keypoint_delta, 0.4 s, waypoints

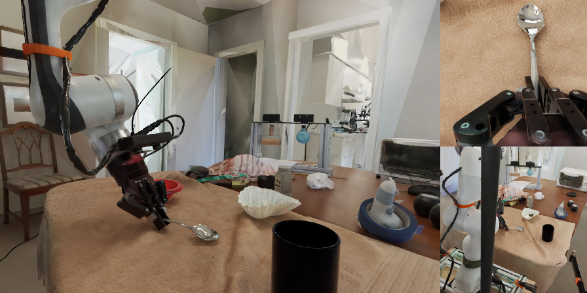R -118 215 485, 59 78 -18, -36 7 -93, 13. Camera 239, 0 9 100, 100 -4 0

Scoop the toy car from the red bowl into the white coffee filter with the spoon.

R501500500496500490503499509
